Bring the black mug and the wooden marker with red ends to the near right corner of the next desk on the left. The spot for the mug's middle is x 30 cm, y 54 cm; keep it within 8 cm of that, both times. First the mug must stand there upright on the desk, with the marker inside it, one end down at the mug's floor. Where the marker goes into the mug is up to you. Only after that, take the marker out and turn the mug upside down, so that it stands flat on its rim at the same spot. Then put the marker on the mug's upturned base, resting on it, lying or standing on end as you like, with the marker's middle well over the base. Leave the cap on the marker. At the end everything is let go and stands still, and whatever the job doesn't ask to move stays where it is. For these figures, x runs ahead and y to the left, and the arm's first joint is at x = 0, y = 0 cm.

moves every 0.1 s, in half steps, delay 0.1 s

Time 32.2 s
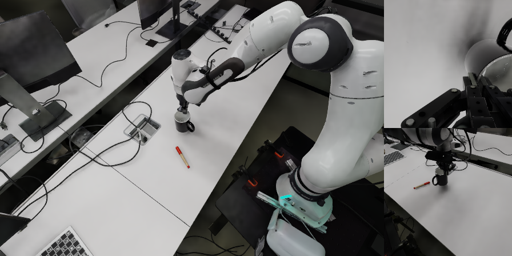C559 R491703398501600497463498407006e578571355

R503474426506506503495
R502474422506506503495
R500474419506508503495
R498474409506508503495
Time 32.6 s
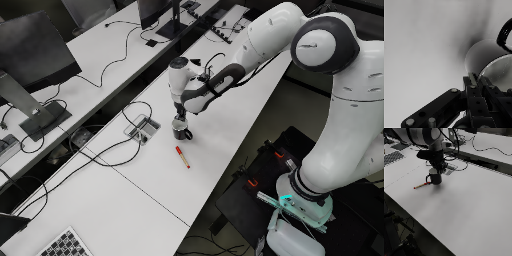C559 R489703386501600497461497408006e576568351

R501474428506508503495
R502474424506508503495
R502474422508508503495
R499474411508508503495
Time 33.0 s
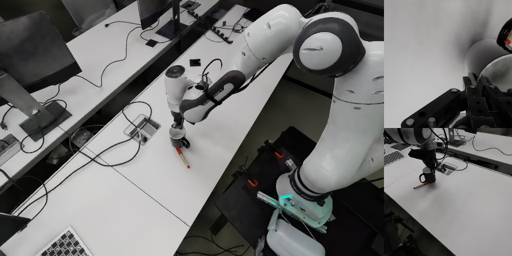C559 R486703374501600497459497409006e574565347

R503474430506506503495
R501474428506506503495
R499476425506508503495
R497476415506508503495
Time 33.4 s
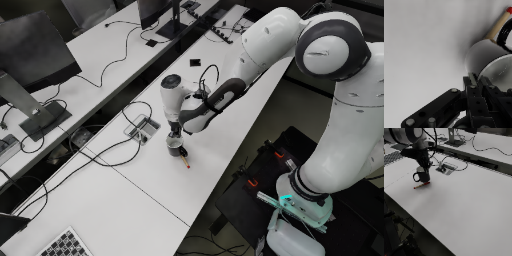C559 R484703362502600497457498410006e572564343

R501478432505506505495
R501476428507506505495
R501476426507508505495
R498476417506508503495
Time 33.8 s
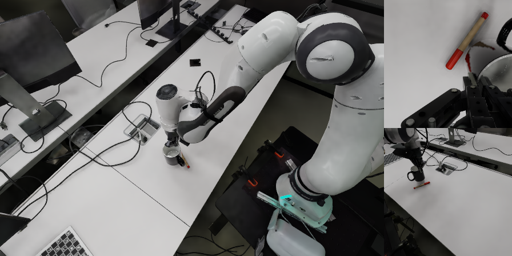C559 R481702352502600497456498410006e570563340

R500476434506506503495
R499478431505508505495
R499478429505508505495
R498478419505508505495
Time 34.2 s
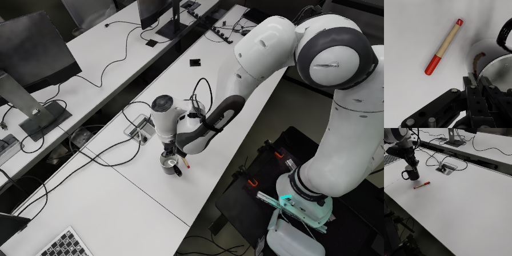C559 R479702339502600497453498411006e568562336

R502478436505506505495
R500478434505506505495
R499478429507508505495
R494478421505508505495
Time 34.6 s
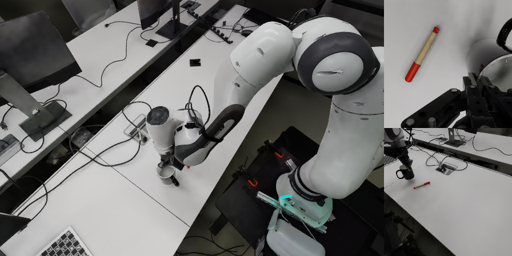C559 R477702328502600497452498412006e565562332

R498478437505506505495
R496478435505506505495
R494480433505508505495
R492480424505508505495
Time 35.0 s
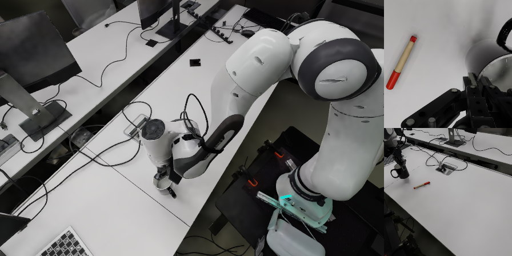C559 R475702316502600497450498414006e563562329

R493480441505506505495
R490480436505506505495
R486482434505506505495
R483482425505506505495
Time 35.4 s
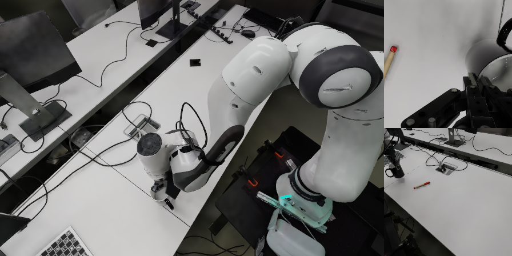C559 R473702304502600497448498415006e561562325

R487484442506506503495
R486490438506506503495
R484496435506506503495
R480500433504504502495
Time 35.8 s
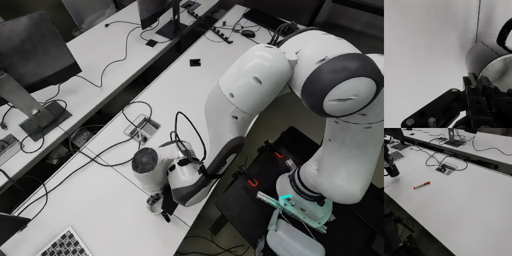C559 R471700294501600498446498416006e559562321

R479506427504504501495
R479508431504504501495
R480508439506504503495
R483506460506504503495
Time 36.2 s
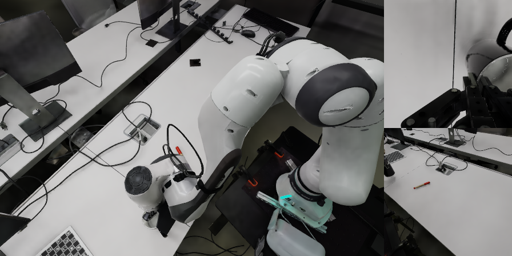C559 R469702280501600497445498417006e554564317

R485506472506502503495
R486506480506502503495
R488506484506502503495
R490504487
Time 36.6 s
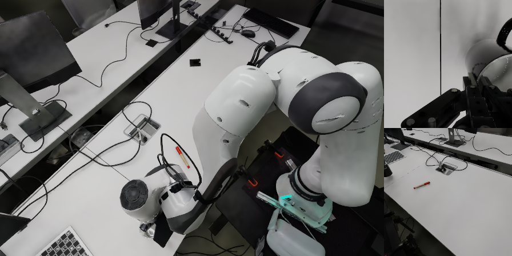C559 R467704274501600498444499417006e551567315

R490502487
R491500489
R491500491
R491500491
